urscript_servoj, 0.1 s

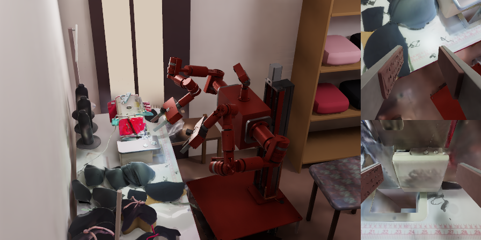R joints 18 96 14 -86 53 109 88, 535 -110 122, 78 -12 -62, -14 -99 0, 81. L joints -16 80 -56 -92 -79 125 -42, 488 242 201, 47 -32 -82, -56 -83 1, 39. Torso joints 390. Base. Head -12 31. Camera 1092 1870 1521, -28 -78 -55, -94 34 0
servoj([0.3058, 1.6814, 0.2420, -1.4962, 0.9291, 1.9040, 1.5434]) # right
rq_move(36) # right
servoj([-0.2752, 1.3904, -0.9803, -1.6038, -1.3844, 2.1755, -0.7382]) # left
rq_move(150) # left
set_torso([0.390])
set_base([0.000, 0.000, 0.0000])
set_head([-0.2008, 0.5487])

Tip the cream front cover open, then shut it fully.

servoj([0.3058, 1.6811, 0.2420, -1.4953, 0.9281, 1.9029, 1.5432]) # right
rq_move(33) # right
rq_move(151) # left
set_base([0.000, 0.000, -0.0003])
set_head([-0.1980, 0.5459])
